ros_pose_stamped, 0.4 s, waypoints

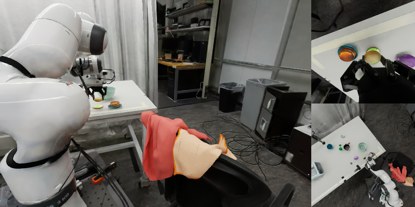R 698 -368 74, 17 -9 -98, 59 81 3, 61. Camera -387 -27 456, 73 -58 -36, -62 -78 0
pose: {position: {x: 0.6981, y: -0.3683, z: 0.0743}, orientation: {x: 0.311, y: 0.945, z: -0.018, w: 0.096}}
gripper: {position: 0.0609}

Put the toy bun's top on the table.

pose: {position: {x: 0.7242, y: -0.3622, z: 0.0452}, orientation: {x: 0.312, y: 0.944, z: -0.032, w: 0.102}}
gripper: {position: 0.0213}
